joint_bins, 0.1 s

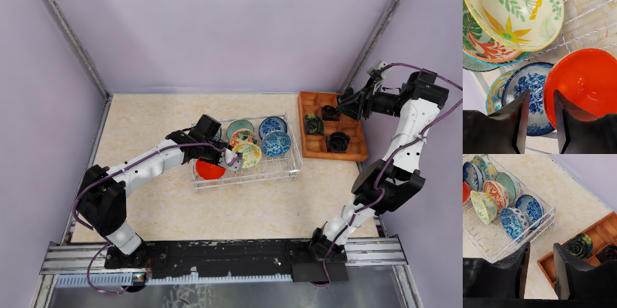R joints -32 104 117 -83 -70 -68, 383 -364 338, 59 74 -32, 78 -63 -2, 30. L joints -40 95 74 -34 10 74, 329 29 144, 30 -50 -81, -80 32 -50, 26. Camera -137 7 924, 51 -3 -86, -3 -100 2

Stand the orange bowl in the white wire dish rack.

128 128 128 128 128 128 84 132 121 129 119 130 131 70
